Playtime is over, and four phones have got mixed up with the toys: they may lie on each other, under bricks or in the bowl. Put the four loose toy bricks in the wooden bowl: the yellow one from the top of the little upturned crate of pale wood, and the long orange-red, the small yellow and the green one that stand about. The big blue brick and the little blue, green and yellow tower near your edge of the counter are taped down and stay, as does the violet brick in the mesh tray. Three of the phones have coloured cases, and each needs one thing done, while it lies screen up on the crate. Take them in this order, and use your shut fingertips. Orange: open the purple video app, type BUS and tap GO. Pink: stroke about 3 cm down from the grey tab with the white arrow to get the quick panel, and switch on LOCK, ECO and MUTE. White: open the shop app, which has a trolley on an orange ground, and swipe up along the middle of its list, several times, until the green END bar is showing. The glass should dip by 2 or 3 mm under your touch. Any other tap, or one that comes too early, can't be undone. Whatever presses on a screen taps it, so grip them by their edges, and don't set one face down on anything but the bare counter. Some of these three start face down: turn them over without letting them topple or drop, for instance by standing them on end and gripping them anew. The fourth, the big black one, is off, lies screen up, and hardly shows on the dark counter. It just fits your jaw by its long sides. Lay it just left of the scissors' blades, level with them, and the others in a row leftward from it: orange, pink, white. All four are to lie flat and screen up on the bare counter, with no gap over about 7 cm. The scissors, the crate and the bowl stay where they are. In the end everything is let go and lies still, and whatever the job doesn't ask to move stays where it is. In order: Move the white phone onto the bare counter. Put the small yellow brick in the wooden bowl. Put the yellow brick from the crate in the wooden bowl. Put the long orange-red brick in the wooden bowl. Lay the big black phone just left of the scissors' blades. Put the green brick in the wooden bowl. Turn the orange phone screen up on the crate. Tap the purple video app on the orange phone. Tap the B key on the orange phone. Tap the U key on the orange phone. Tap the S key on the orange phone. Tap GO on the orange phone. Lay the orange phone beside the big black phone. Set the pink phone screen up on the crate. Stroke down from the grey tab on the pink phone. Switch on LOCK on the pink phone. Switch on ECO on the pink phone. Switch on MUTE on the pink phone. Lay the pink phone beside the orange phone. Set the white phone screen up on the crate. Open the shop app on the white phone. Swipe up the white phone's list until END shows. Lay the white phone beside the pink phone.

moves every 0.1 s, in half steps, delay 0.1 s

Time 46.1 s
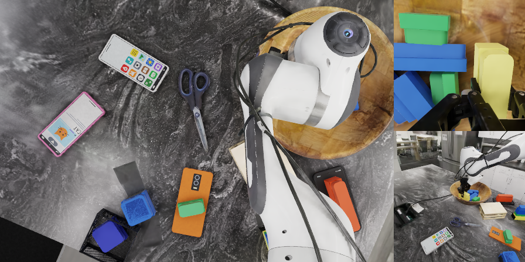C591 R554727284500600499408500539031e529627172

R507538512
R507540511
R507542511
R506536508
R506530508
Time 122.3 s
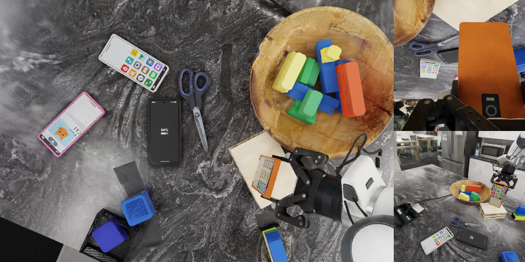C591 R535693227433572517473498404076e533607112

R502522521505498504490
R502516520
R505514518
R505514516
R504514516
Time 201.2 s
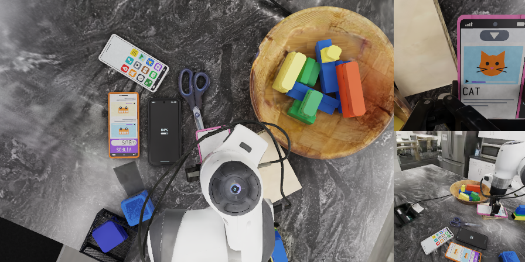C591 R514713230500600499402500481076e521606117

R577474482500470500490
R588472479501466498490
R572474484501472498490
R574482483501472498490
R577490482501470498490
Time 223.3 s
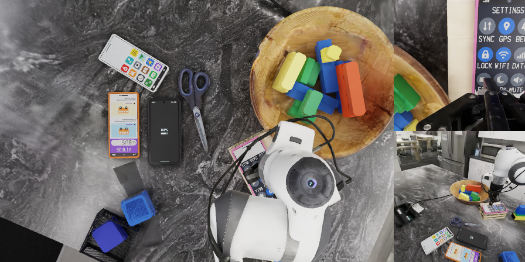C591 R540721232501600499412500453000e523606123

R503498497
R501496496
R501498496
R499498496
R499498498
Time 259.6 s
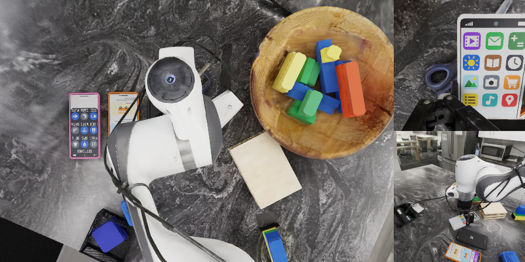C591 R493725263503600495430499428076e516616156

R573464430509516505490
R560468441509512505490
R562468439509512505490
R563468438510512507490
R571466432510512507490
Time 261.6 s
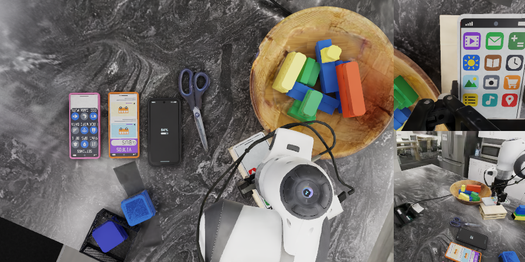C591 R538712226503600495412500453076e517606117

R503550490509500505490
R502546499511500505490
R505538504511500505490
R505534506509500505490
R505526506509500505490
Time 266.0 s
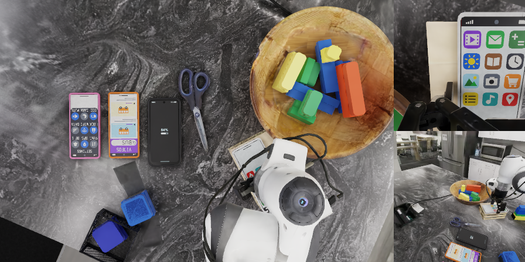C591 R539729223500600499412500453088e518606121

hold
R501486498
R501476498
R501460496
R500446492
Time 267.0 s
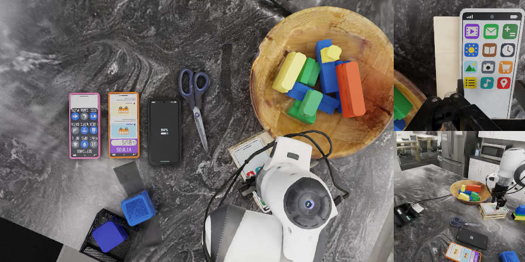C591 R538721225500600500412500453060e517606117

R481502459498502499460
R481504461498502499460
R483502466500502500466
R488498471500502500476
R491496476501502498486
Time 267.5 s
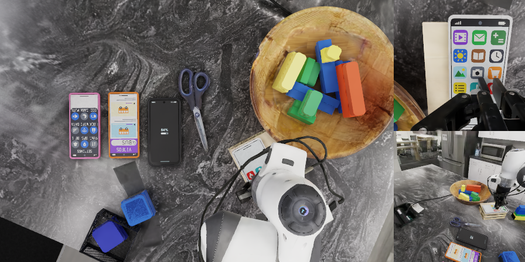C591 R536722221500600499412499452008e516606114

R492494479
R493494481
R493496481
R495496482
R496496486
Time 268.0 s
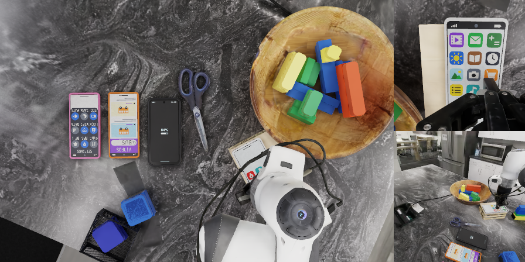C591 R535722220500600499412499452000e516606113

R498496491
hold
hold
hold
R501502502
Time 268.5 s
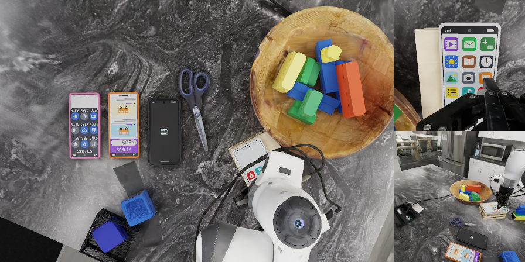C591 R534721218500600500412500453000e515606110

R501502502
R503502503
R503502503
R503502503
R503502503
R503502503
R503502503
R503502503
R503500503
R501498502
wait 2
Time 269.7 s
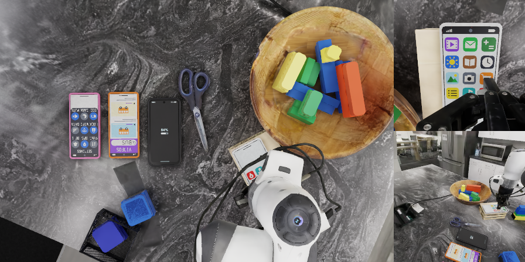C591 R535721218500600499412500453000e516606111

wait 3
R499508496
R498516491
R498524493
R500530494
R499534496
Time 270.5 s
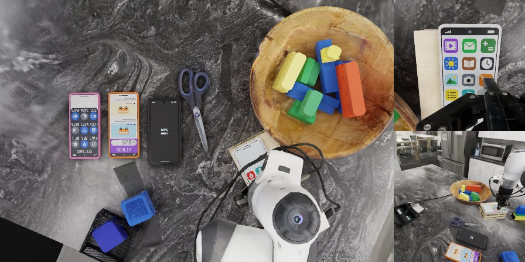C591 R535722218500600498412499453000e516606112

R500536500
R501534502
R501530502
R501526502
R499526502
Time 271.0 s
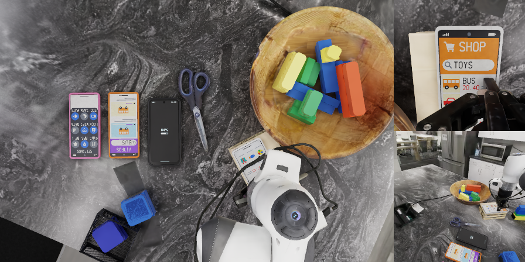C591 R534725217500600497412499453000e516606113

R500508500
R500492500
R500480500
R500470500
R503470511
R504472522
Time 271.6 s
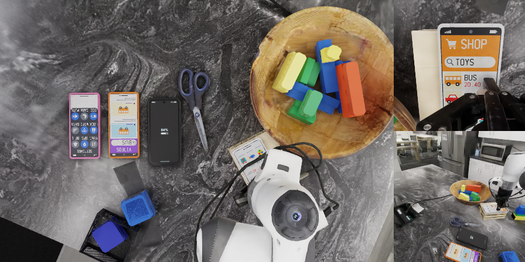C591 R535724219500600498412499453000e516606113

R505480526
R504488520
R504498520
R504504520
R504506520
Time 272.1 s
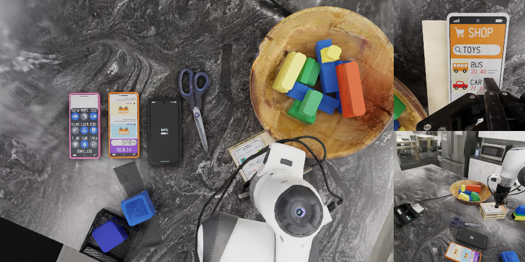C591 R535720222501600499412500453000e516606114

R504506522
R506506523
R505504525
R505504518
R504502514
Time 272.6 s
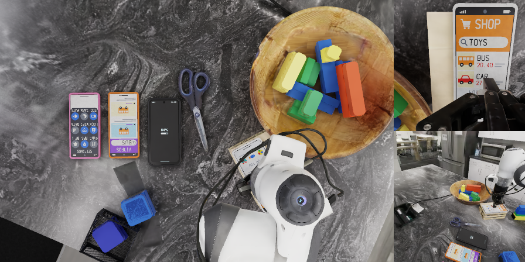C591 R536721225500600499412500453000e517606118

R504502507
R503500505
R503500503
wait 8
R499508502
R499516502
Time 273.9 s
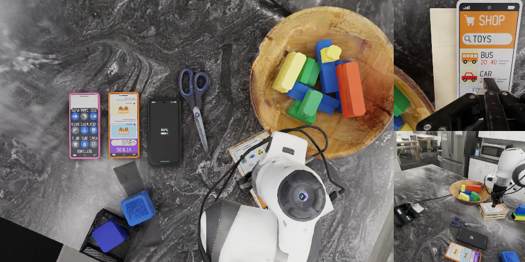C591 R536721227500600499412500453000e518606119

R500524500
R499530498
R499534496
R498534493
R498524493
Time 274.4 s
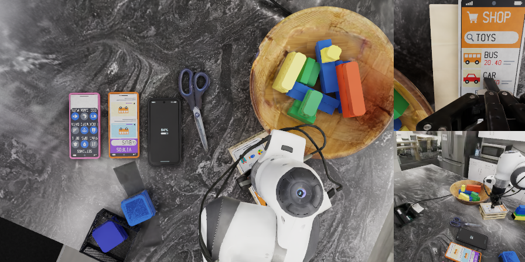C591 R536725228500600499412500453000e518606121

R498516493
R507514477
R516514461
R523514446
R529514432
R533514424
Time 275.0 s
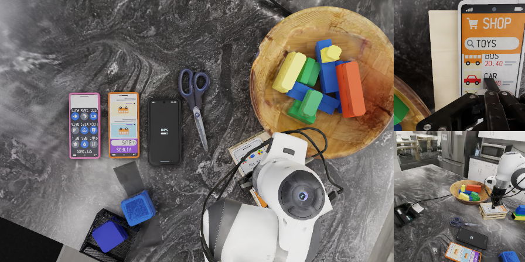C591 R538726225500600499411500454000e518606120

R535514421
R526514437
R516514453
R510502467
R506490475
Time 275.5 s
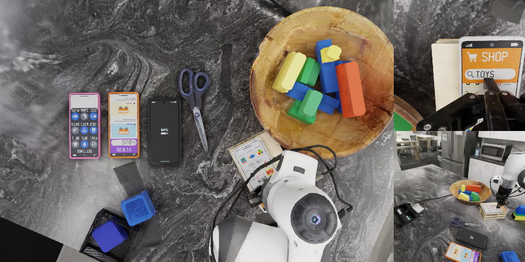C591 R542725218500600499411500455000e517606114

R503480476
R503468478
R487468500
R475468526
R462480549
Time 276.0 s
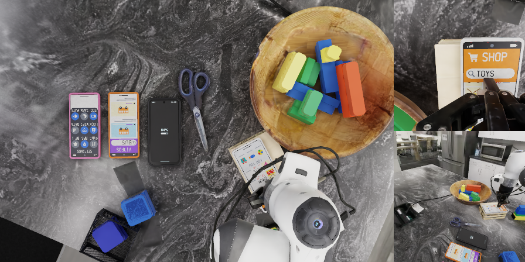C591 R542723218501600501411501455000e517606113

R452494563
R458512548494498505500
R470524529493500504500
R482532511494502505500
R488532505
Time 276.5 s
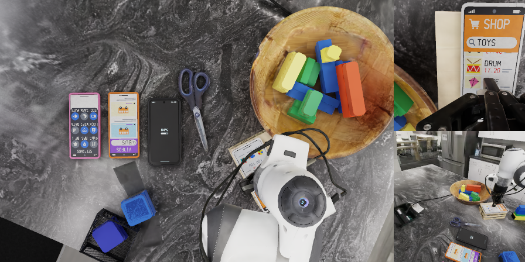C591 R538722226502600500412502453000e518606118

R489528503
R489528503
R487520500
R488516498
R498516480
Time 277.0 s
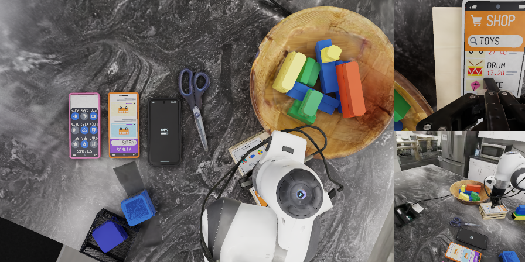C591 R538725227501600500412501453000e518606121

R507516464
R514516448
R522516434
R527514425
R529514419
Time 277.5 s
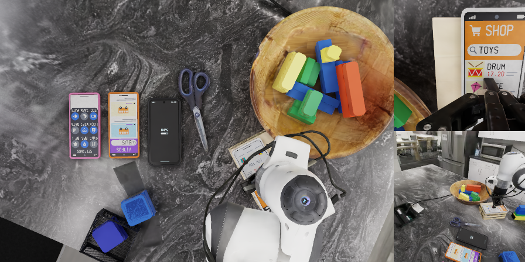C591 R539725224501600500411501454000e518606119

R519516431
R509516444
R500504458
R498490466
R497480468
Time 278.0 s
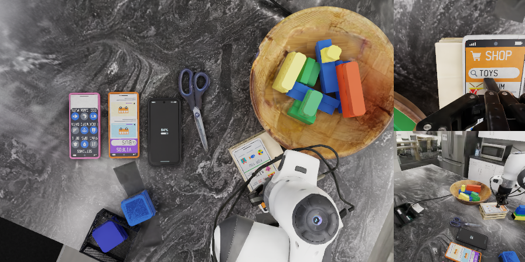C591 R543725219501600500411501455000e517606114

R499468470
R488468492
R480472511
R474480523
R474488517
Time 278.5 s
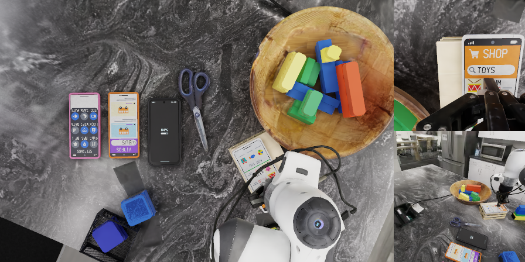C591 R542722219501600501411502455000e517606112

R473496519495498503500
R474502517495498503500
R473504519494500505500
R476504518494500505500
R476504518495500503500
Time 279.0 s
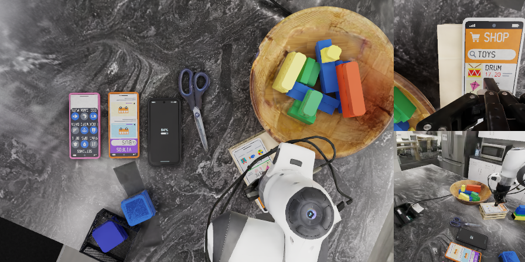C591 R540721223502600501412502453000e517606115

R476502516
R474502515
R477502514
R481500509
R484500504
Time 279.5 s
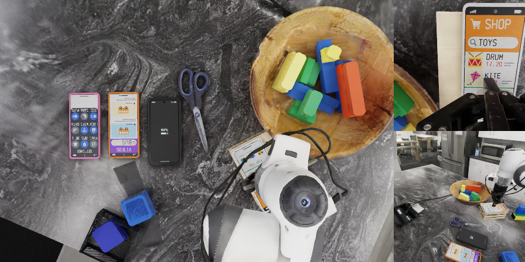C591 R538721227502600501412502453000e518606118

R485500500
R486500498
R486498498
R487498496
R489498497
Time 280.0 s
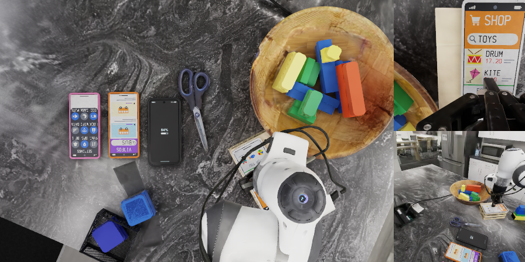C591 R537722227502600500412502453000e518606119

R492498498
R496500499
hold
hold
hold
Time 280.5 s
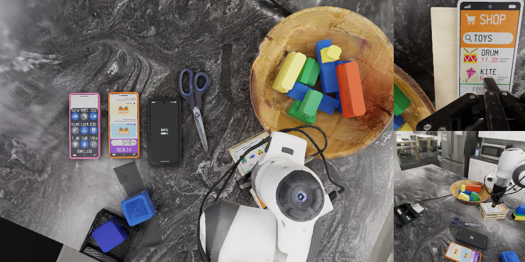C591 R536721227501600499412500453000e518606119

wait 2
R500506500
R500514500
R500522500
R502528501
R501532502
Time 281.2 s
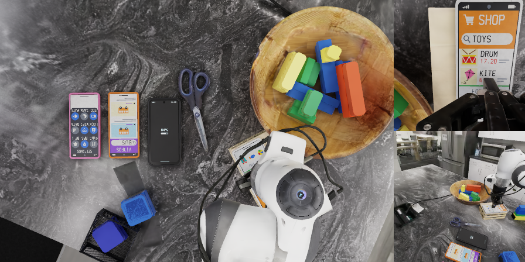C591 R536723226500600498412499453000e518606120

R503534505
R503526503
R501518502
R507516492
R514516481
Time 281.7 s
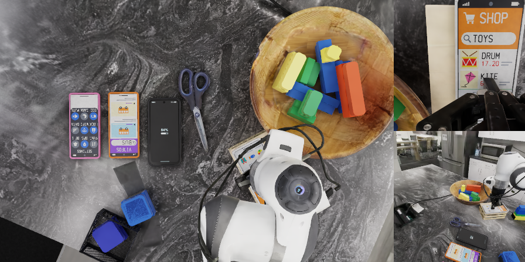C591 R536725227500600497412499453000e518606122

R519516470
R524516461
R527516454
R528516448
R525516453
R520516462
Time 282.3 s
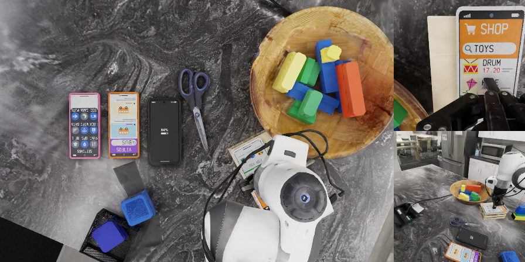C591 R538725224500600498411499454000e518606120

R514504469
R513492472
R512480474
R511468476
R507470485502498499540
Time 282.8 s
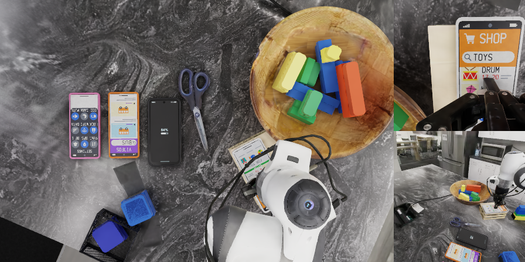C591 R539724222500600498411499454000e518606118

R504478493502498499540
R502486501502498499540
R498492506502498499540
R498494506502498499540
R497496503500498500540
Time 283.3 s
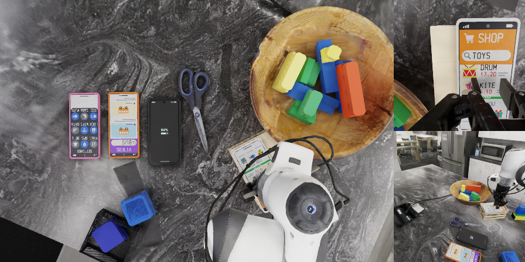C591 R539722222500600499411499454036e517606116

R498498501500498500540
R498498501500498500538
R499500502500498500528
R498500501500498500518
R500500500500498500508
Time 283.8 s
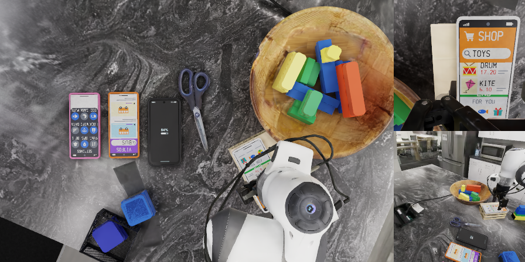C591 R538721223500600499411500454084e517606116

hold
hold
hold
R498500506500500500460
R495500511500500500460
R492500514500500500460
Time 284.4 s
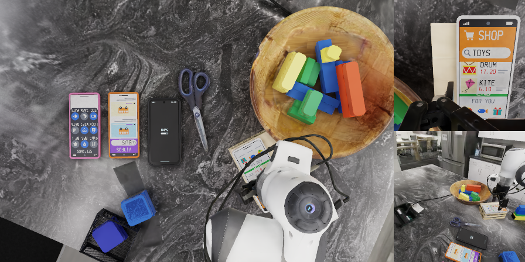C591 R538721223500600499412500453081e517606116

R490500518500500500460
R491502516500500500460
R495502511500502500460
R498502508500502500460
R499500504500502500466
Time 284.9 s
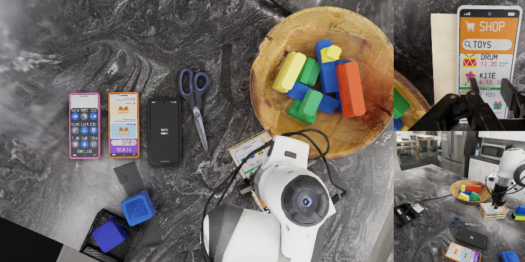C591 R537721225500600499412499452029e518606118

R499500502500502500476
R498498501500502500486
hold
hold
hold
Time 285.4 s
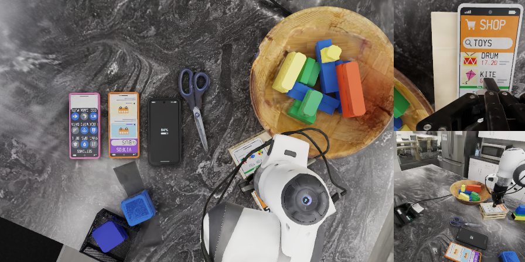C591 R537721225500600499412499452000e518606118

hold
hold
hold
hold
R502508501
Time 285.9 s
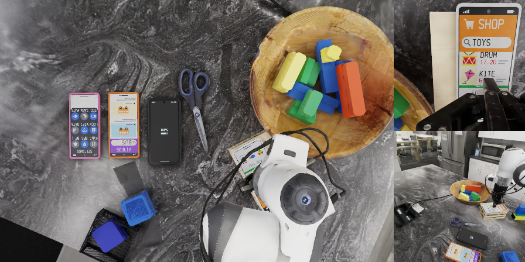C591 R537721225500600499412499453000e518606118

R502514501
R502524501
R502530501
R503532503
R503534503
R503528503
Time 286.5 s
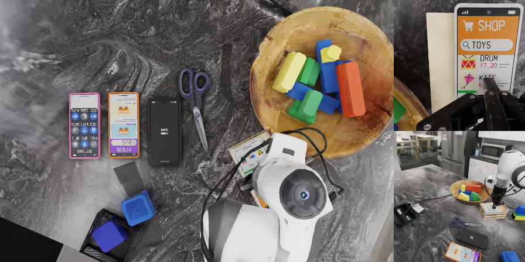C591 R536724225499600497412498453000e518606120

R503520503505500497500
R510516488
R519516472
R527516458
R533516447
